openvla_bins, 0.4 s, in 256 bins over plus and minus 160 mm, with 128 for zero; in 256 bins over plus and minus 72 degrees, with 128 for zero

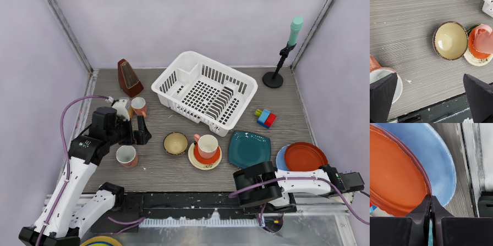R 471 225 888, 31 18 93, -32 95 -8, 2. L -173 42 832, 37 -23 90, 92 1 -38, 89. Camera 966, -2 -50 -87

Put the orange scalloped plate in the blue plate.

124 135 141 128 126 129 0 128 128 128 128 128 128 255
